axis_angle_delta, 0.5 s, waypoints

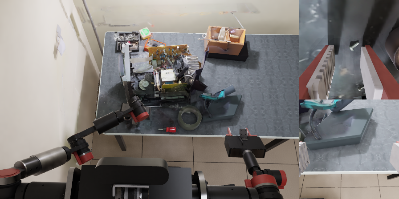R 308 -415 201, 76 -2 -65, -1 -100 2, 70. L 427 43 19, 9 0 -100, 15 99 1, 21. Camera -39 -47 1383, 38 2 -92, 2 -100 -1

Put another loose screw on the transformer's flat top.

right position: 0.0 0.0 0.0; rotation: -0.97 -0.21 -0.12 0.1
left position: -0.5 0.3 0.0; rotation: -0.01 0.03 -1.00 27.5; gripper: 2.2
